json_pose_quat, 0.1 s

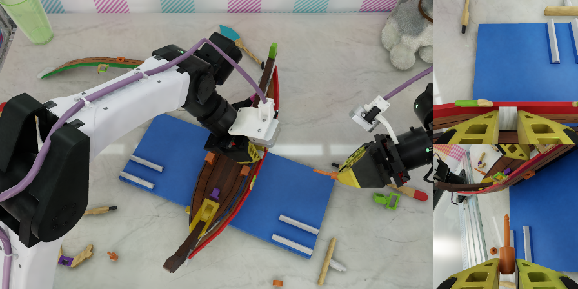R 254 -192 139, -19 85 -49, 65 -27 -71, 11. L 319 -51 95, -26 -64 -73, -92 39 -1, 14. Camera 12 2 714, 46 3 -89, 1 -100 -2
{"right": {"position": [0.254, -0.192, 0.139], "rotation": [0.494, -0.791, -0.347, -0.098], "gripper": 0.011}, "left": {"position": [0.319, -0.051, 0.095], "rotation": [0.305, 0.511, -0.776, 0.210], "gripper": 0.014}}

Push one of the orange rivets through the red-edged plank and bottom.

{"right": {"gripper": 0.000}, "left": {"position": [0.319, -0.052, 0.095], "rotation": [0.307, 0.510, -0.775, 0.211], "gripper": 0.000}}
